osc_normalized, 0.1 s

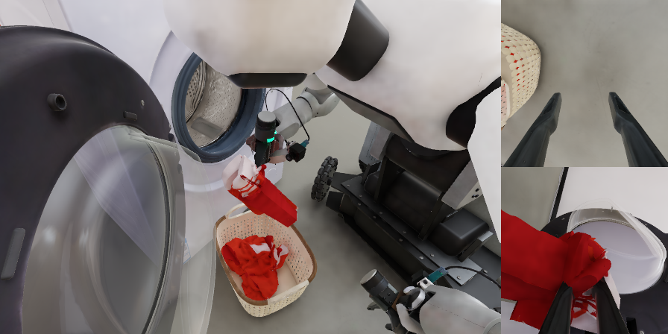R 136 -106 420, 60 79 -14, 2 16 99, 11. L -5 174 196, -4 -31 -95, -32 91 -28, 41. Camera 320 233 738, -34 -71 -62, -90 44 0

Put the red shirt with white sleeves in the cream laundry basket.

[-0.045, 0.014, -0.107, -0.093, 0.052, 0.107, 1.00, 0.000, 0.000, 0.000, 0.000, 0.000, 0.000, -0.99]
